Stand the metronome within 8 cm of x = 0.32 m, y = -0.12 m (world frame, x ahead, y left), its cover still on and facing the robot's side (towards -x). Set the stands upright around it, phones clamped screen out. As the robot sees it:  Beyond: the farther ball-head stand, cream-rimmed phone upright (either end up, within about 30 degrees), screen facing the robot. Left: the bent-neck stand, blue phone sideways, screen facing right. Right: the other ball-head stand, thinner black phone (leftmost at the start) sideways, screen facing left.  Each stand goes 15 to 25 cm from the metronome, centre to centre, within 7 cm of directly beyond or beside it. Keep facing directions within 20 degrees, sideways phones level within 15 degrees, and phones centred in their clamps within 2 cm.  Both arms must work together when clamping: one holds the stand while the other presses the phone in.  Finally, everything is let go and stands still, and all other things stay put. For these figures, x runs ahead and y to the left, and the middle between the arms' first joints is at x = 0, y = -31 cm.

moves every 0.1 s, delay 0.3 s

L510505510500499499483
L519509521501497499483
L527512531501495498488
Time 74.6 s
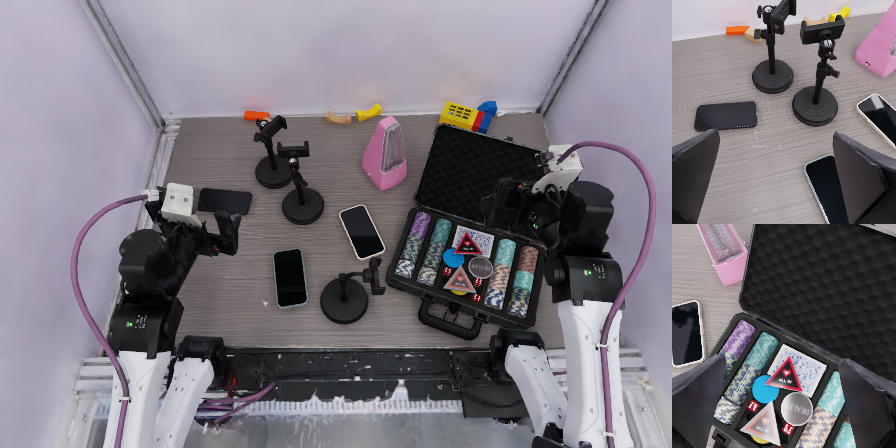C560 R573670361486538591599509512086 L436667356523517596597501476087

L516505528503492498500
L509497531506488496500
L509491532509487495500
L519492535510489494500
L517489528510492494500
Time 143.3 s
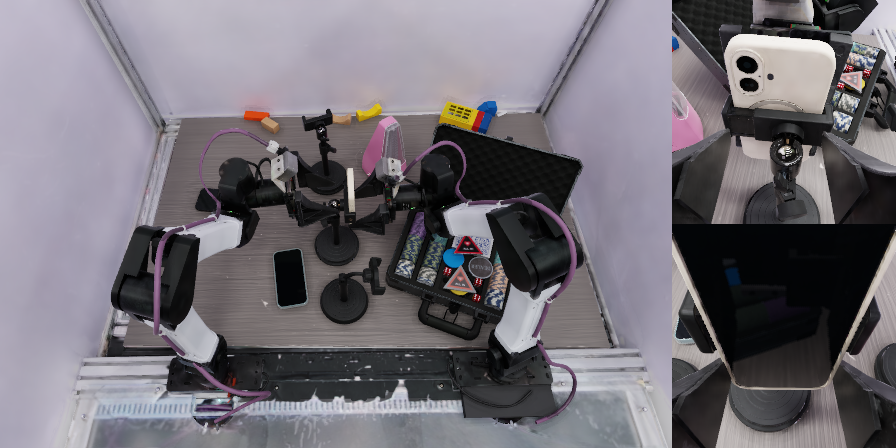C560 R500703376400507500500496600075 L493688376600499509509497400070

L504519492494501502500
L501517494494501502500
L500516494494500502460
L500516494494500502460
L500516494494500502460
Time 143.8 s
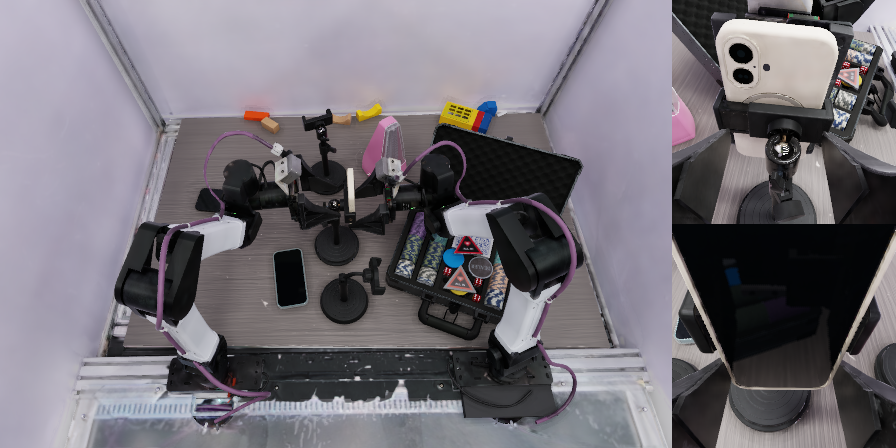C560 R500703376400507500500496600075 L494690376600500507507495400070

L500516495495500502468
L500513498496500502473
L500512498496499501475
L499512498496499501475
L499512498496500502475
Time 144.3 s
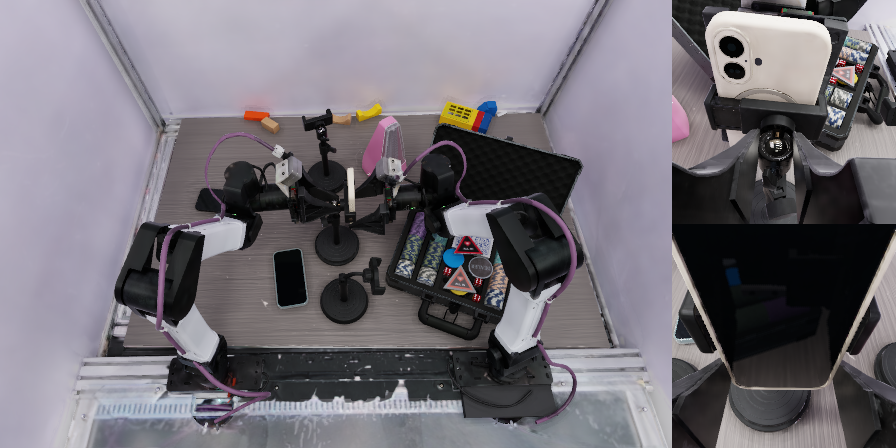C560 R501703376400507500500496600075 L494691374600500506506494400026

L500511499495500502490
L500511499495500502490
L500510499495500502490
L500510499495500502490
R498500500 L500510499495500502490
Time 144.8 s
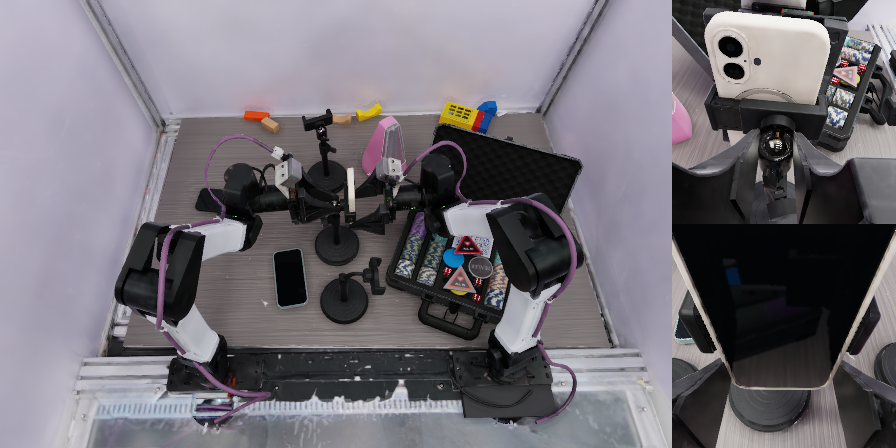C560 R501703376400507500500496600075 L494691374600499507507495400026

R496500500500499500490 L500510499495500502490
R496500500 L500510499495500502490
R496500500 L500510499495500502490
R496500500 L500510499495500502490
R496500500 L500510499495500502490
R496500500 L500510499495500502490
R496500500 L500510499495500502490
R497500501 L500510499495500502490
R498500501 L500510499495500502490
R498500501 L500510499495500502490
R498500502 L500510499495500502490
R498500502 L500510499495500502490
R498500501 L500510499495500502490
R498500501 L500510498495501502490
L500510498495501502490
L500510498495501502490
L500510498495501502490
L500510498495501502490
R500500500 L500510498495501502540
R502500500 L500510499495501502540
R502500500 L500509499495500502540
R502500500 L500494501502500499508
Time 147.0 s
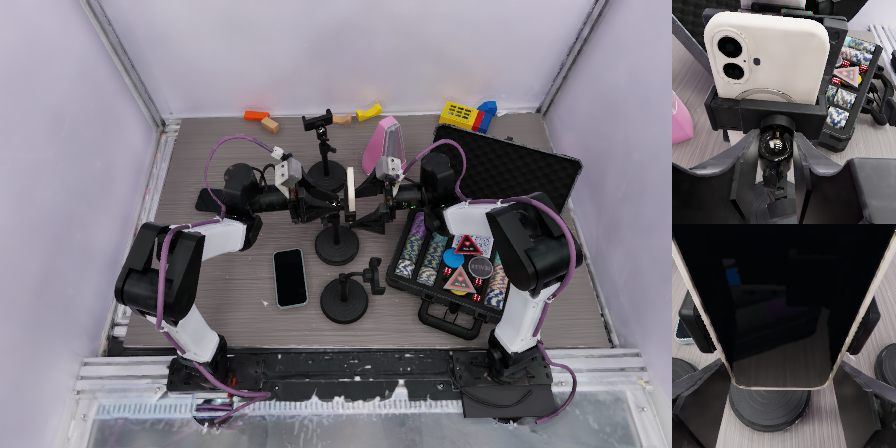C560 R501703376400507500499497600075 L494692375600500508507495400028

R502500500 L501483502508500497500
R502500500 L501482503508500497500
R502500500 L494480503509498497500
L488479502508496498500
R501494500 L476477502508493498500
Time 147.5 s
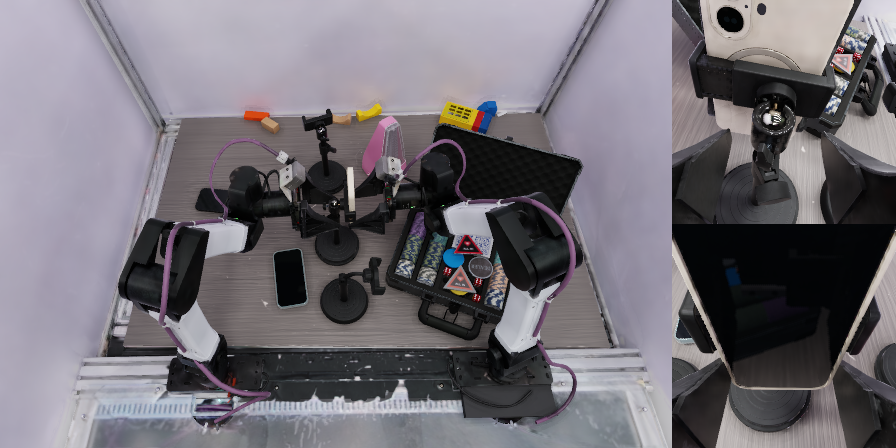C560 R500703376400507500499497600075 L494699374600504507508484402069

R501490499 L468479502507491498500
R501489499 L470486504505491499500
R501482499 L481493503503494499500
R501476499 L492497501
R501471499 L495500500
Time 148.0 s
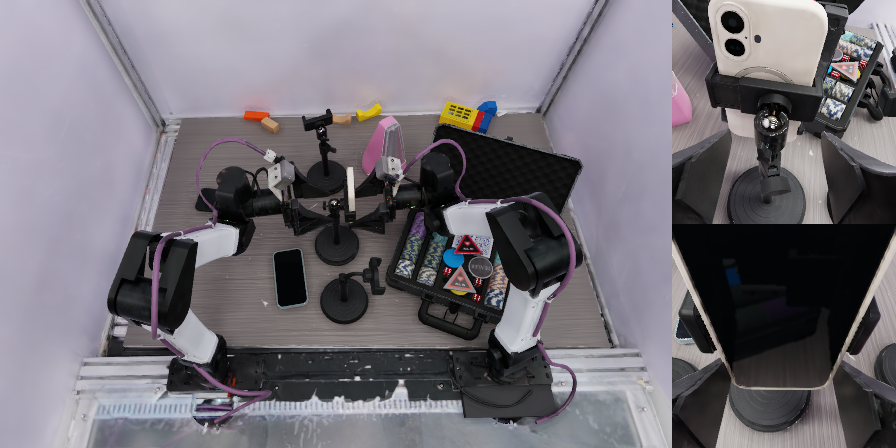C560 R500703376400507499499497600075 L487691374599501514514493401069

R501468498 L495500501
R501465498503500502490 L495500501
R500463498505499503490 L495499501
R499461498506499504490 L496499501
R499459498507498505490 L497498501
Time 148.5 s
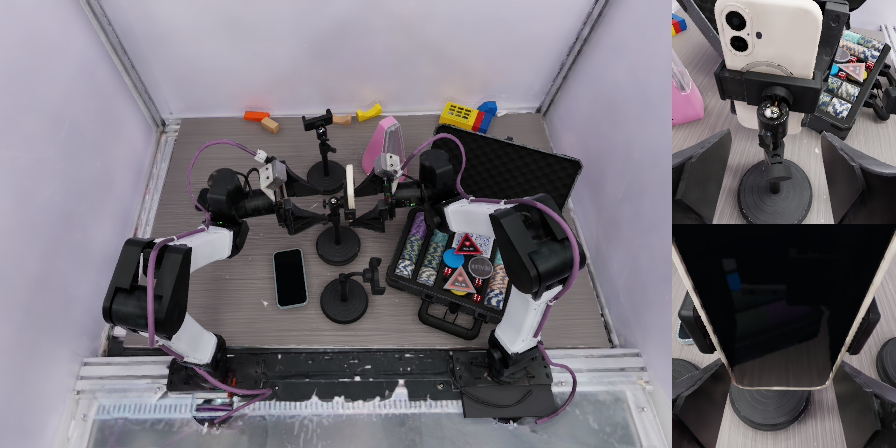C560 R501703377401510501501501600075 L486691374599501515515494401069

R499456498508498505490 L498498500
R499456498508498505490
R498456498509497506490
R498457498510497506490
R498457498511497507490
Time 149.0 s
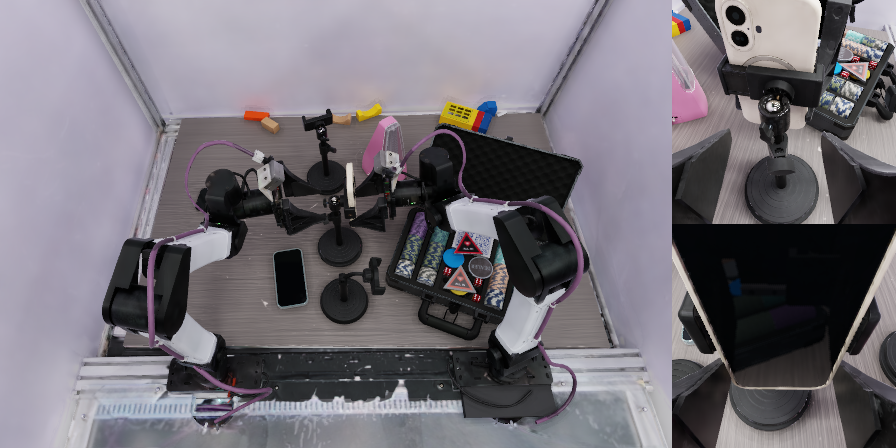C560 R501702377401513502503505600075 L485691374599500517517494402069

R498457498511497507490
R498457498511497507490
R498458499512497507490
R498462499512497506490
R498470500510497505490
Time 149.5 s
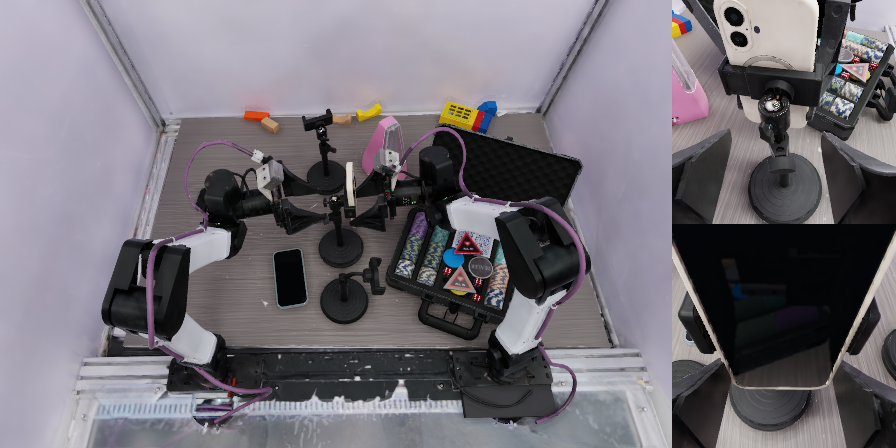C560 R501701376401513503504507600075 L485691374599500517517494402069

R498483500507497504490
R499496500504498502490
R499504500
R500507502
R500508502
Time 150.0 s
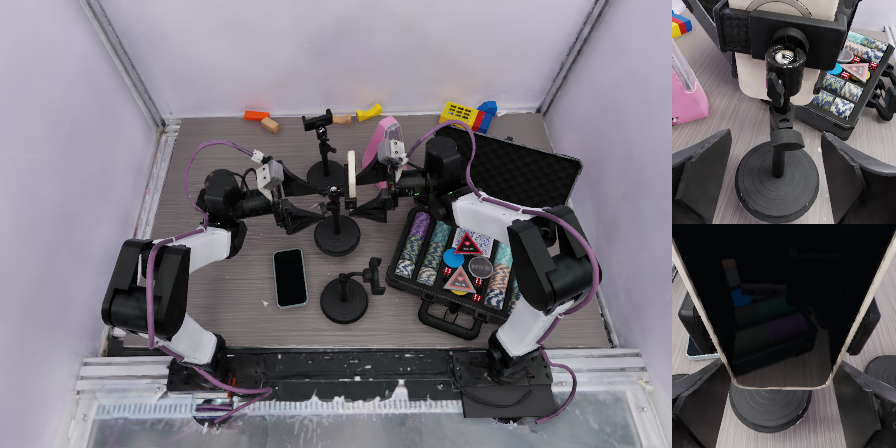C560 R501690376400507501501497600075 L485691374599500517517494402069

R500509502
R500508502
R500508502
R500508502
R500508502
R500508502
R501506502
R501504501
R501503500
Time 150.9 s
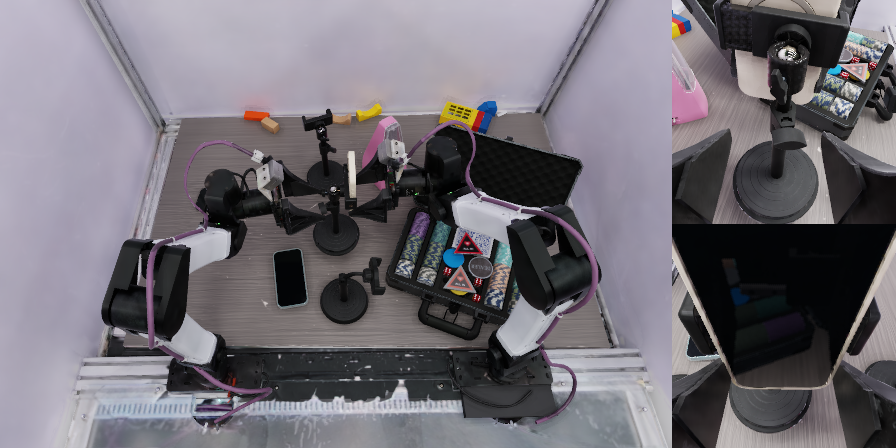C560 R501690376400506500500496600075 L485691374599500516516494402069

R500502499
R500502499
R500502498
R501502499
R501502498
R501501499
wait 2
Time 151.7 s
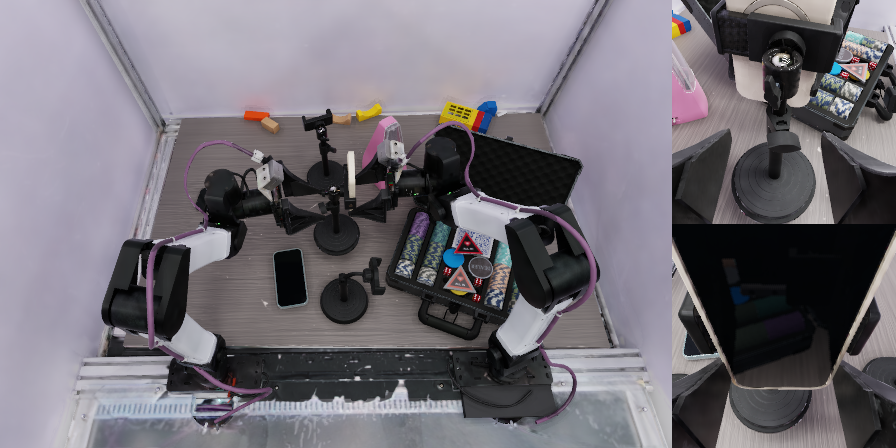C560 R501691377400507501501496600075 L485691374599500516516494402069

hold
L489492496499493502500
L477484491497486504500
L476483491498485504500
L474479492498480505500
L474489493494477506500
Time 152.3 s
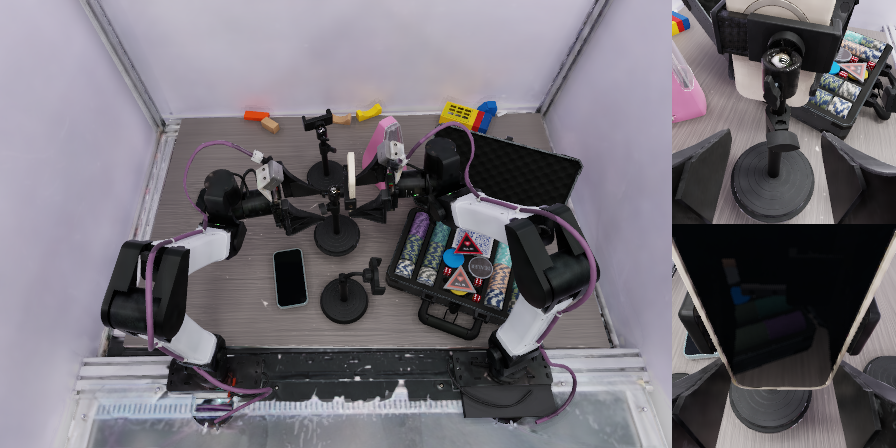C560 R501691377400507501501497600075 L484690373598501518518493402069

R492499506498507501490 L471495491490472508500
R485499513497515502490 L468492490490470509500
R477498521497523502490 L467492490490469509500
R471496525498527502490 L466494492489468509500
R470494531500530503490 L465490493489468509500
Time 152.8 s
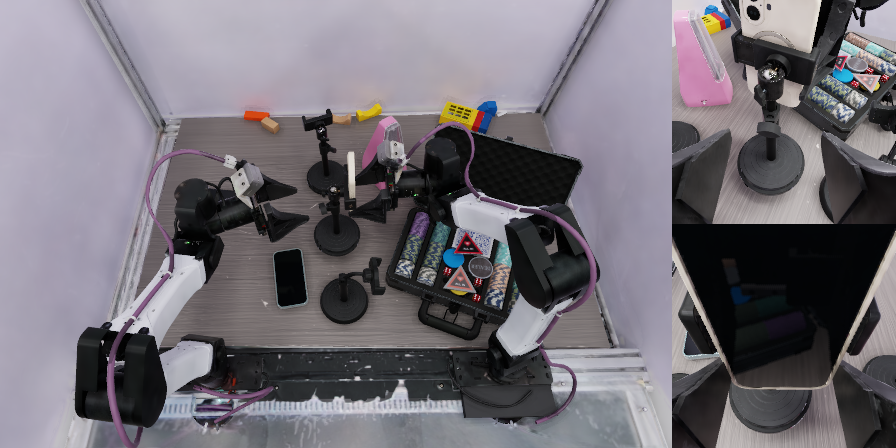C560 R500691377400507503503497600075 L475677366592504539539496408069

R472493536501532503490 L466484491491468510500
R473491541502534503490 L466481489492469510500
R474486544504535504490 L466482487492469510500
R472477546506535506490 L463483487492468510500
R471467548509535507490 L461482487492467510500
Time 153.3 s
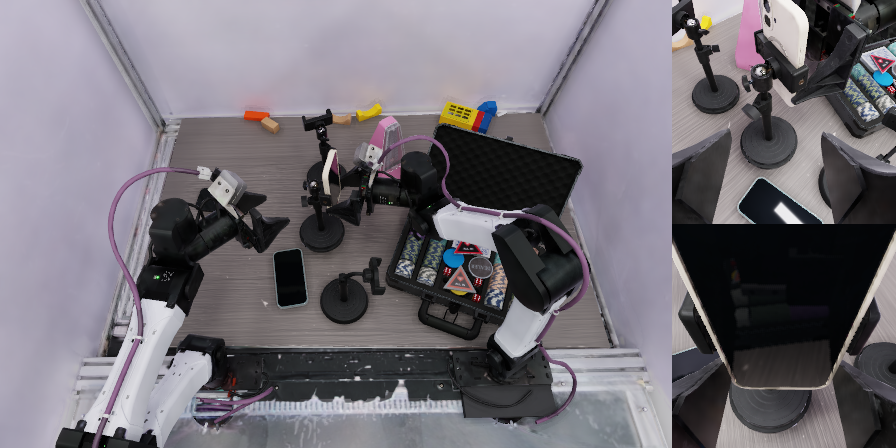C560 R490696381405512528529501596075 L463670359572515568569494428069

R472463548510535508490 L467487493494474508500
R474465547509536508490 L474492499496480506500
R476466545508536508490 L481499505497486504500
R476467543508536508490 L489498506498491502500
R478469541507536509490 L495492505501495500500
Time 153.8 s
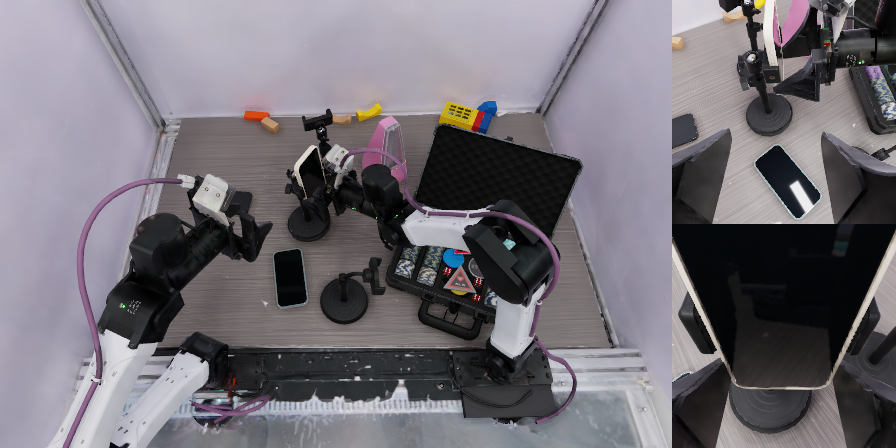C560 R478701390420517557558498582075 L455663351550525583586498449069

R480470540507537509490 L498489505502497500500
R483471537507536509490 L500489504502498499500
R486472534507535508490 L501490503
R489473529506533508490 L501494502
R491474526506531508490 L501497501
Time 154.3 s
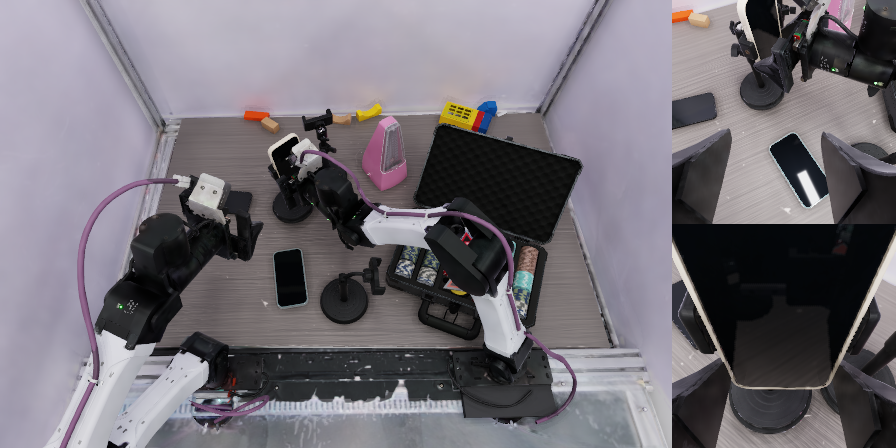C560 R466701401444515581581493558075 L451664352540529587591499458069

R494475523505529509490 L501497501
R495476520505527509490 L501497501
R498480516505524509490 L501497501
R499483513505523509490 L501497501
R502488508504518508490 L501498501
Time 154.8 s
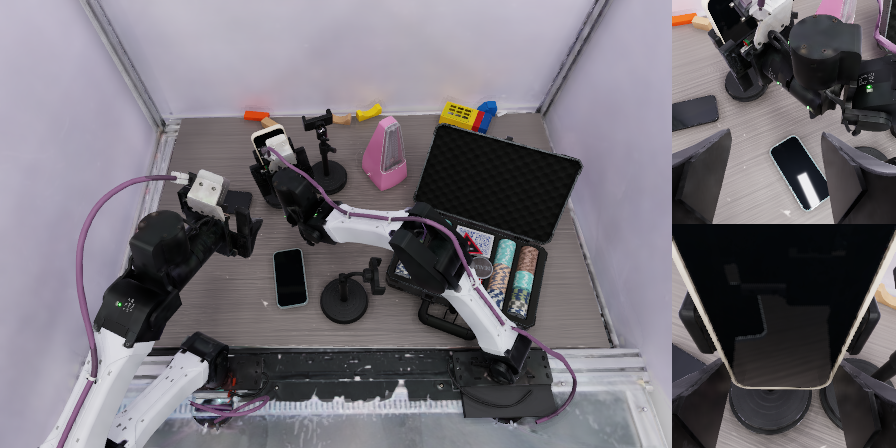C560 R457701409470512594594490532075 L451663352539529587591499459069

R504492505503514506490 L501498500
R506495502502510504490
R506498502501508503490
R505499502501507502490
R505502502501507501490
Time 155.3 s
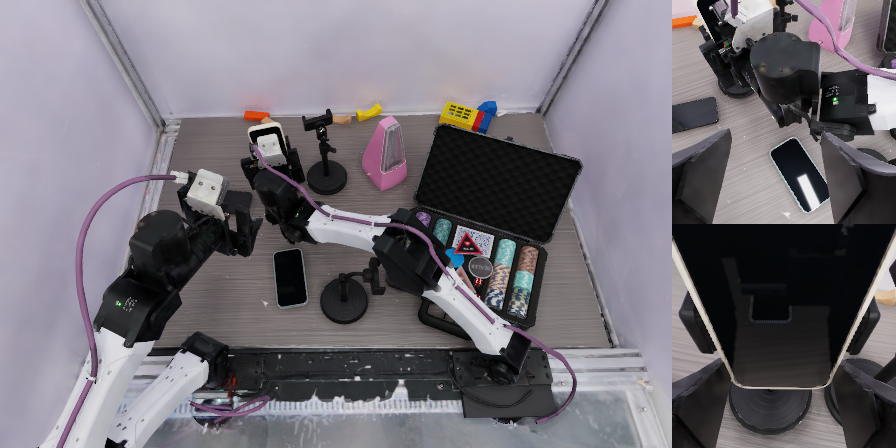C560 R455702413485509598598493516075 L451662352539528588591499459069

R505505502501506501490
R505507502500506500490
R505510502500506499490
R505509502500505499490
R505509502500505499490
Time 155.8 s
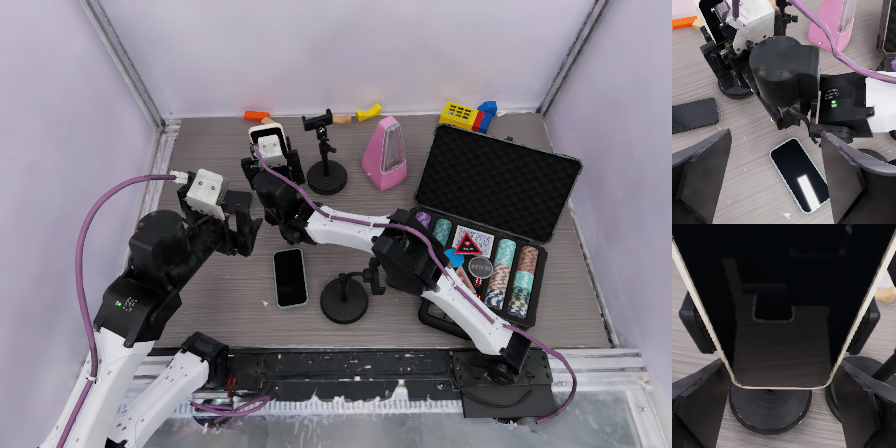C560 R455703413486508599599494514075 L451662352539528588591499459069

R504509502499505499490
R504509502499505499490
R504508502499505499490
R504508501499504498490
R504507500499503498490
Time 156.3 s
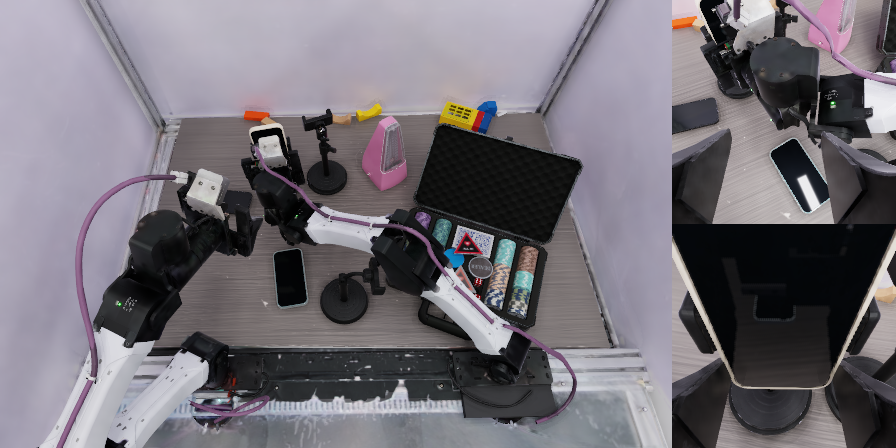C560 R455703413487508599599495513075 L451662352539528588591499459069

R504507500499502497490
R503507500499501497490
R503506500499501497490
R502506499499501497490
R502506499499500497490
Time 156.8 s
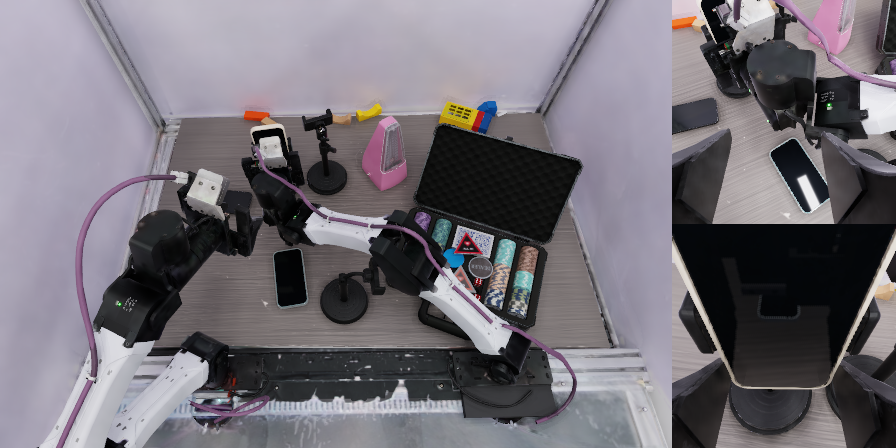C560 R455703413490507599599496510075 L451662352540528588591499459069

R502506500499500497490
R502506500499500497490
R501506500499500497490
R501506500499500497490
R501505500499500497490
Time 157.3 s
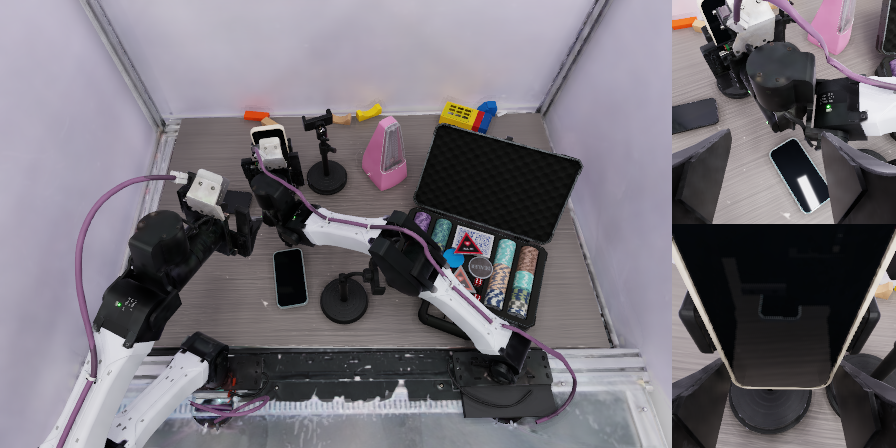C560 R455703413491507599599496510075 L451662352540528588591499459069

R501505500499500497490
R501505500499500497490
R501505500499500497490
R501505500
R501505500
R501505500
R501502500
R500498499500500500490
R500499499500500500514
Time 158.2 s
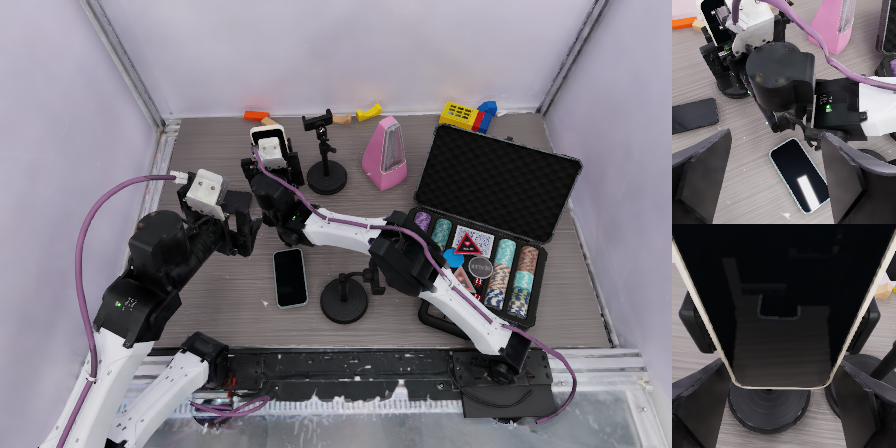C560 R455703413491507599599495510075 L451662352540528588591499459069

R500499499500500500512
R500499500500500501512
R497495500501499504500
R495491500502498507500
R494489500502498508500
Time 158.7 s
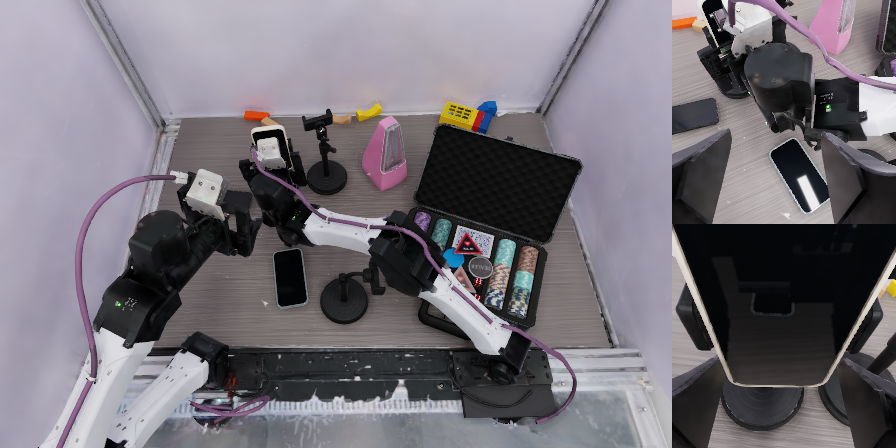C560 R456705413492509599599489509086 L451662352540528588591499459069

R494488500502498509500
R494491500502498508500
R495494500502498507500
R496495500501499505500
R497497500501499503500
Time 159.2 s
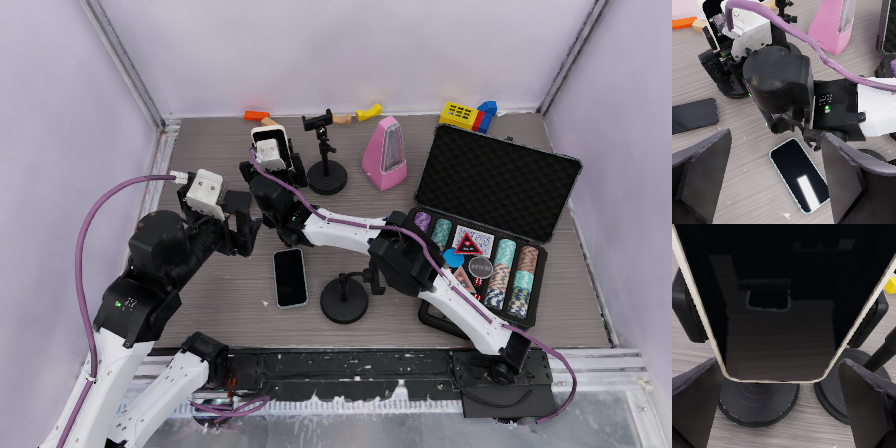C560 R457705413493509599599489508086 L451662352540528588591499459069

R498498499
R498498499
R498499499
R498499499
R498499499
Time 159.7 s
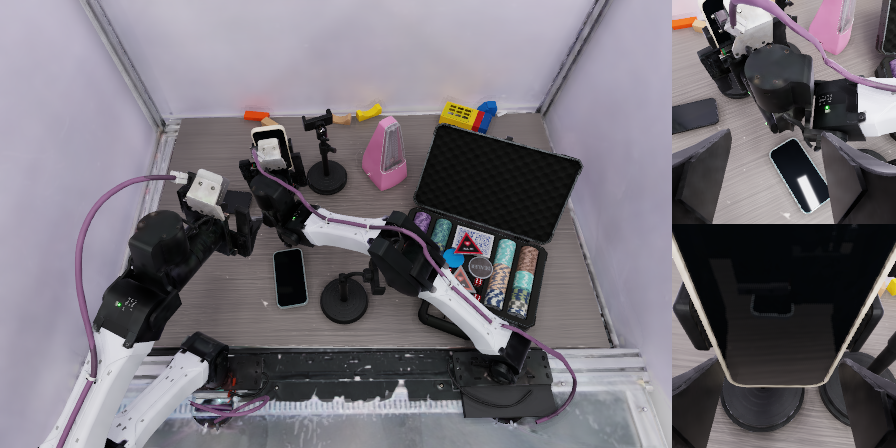C560 R456704413492507599599492508086 L451662352540528588591499459069

hold
hold
hold
hold
hold
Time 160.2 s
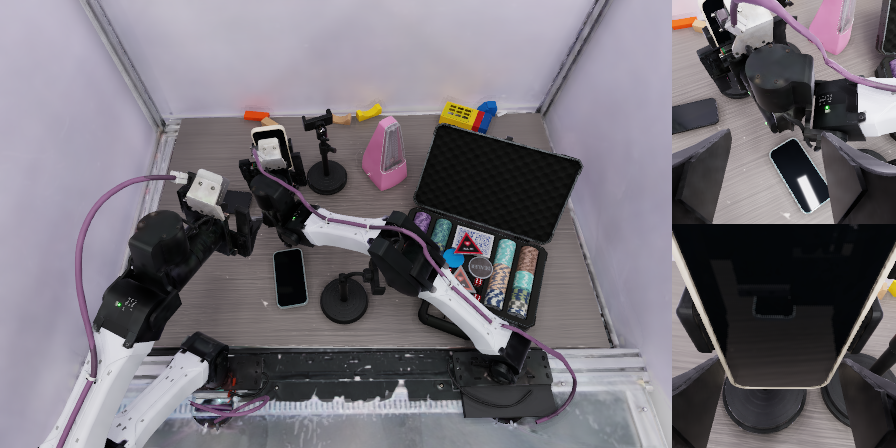C560 R456704413492507599599493509086 L451662352540528588591499459069

hold
R501501496499499499500
R502501492
R502500489498499498500
R502492488499498499500
R500482486
R500477484500498500500
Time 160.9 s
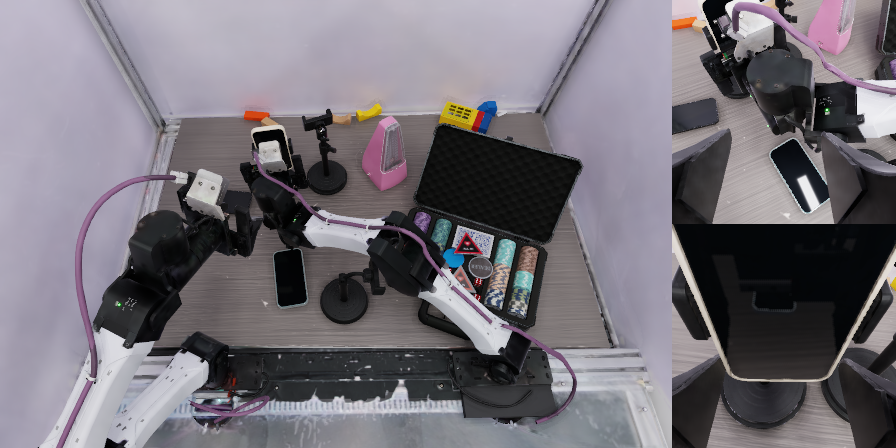C560 R456708412491509599599492509086 L451662352540528588591499459069

R499473482501498501500
R500472481501497501500
R502474474500496500500
R503476470500496499500
R514469480500497500500
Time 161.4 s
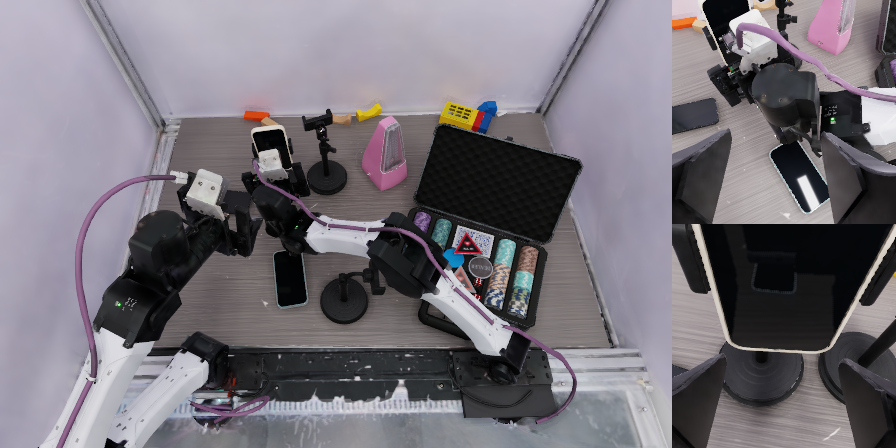C560 R457710408489512599599488512086 L451662352540528588591499459069

R525463493501498502500
R534459505501499503500
R540455510501500504500
R542453512501501504500
R540456508501501503500
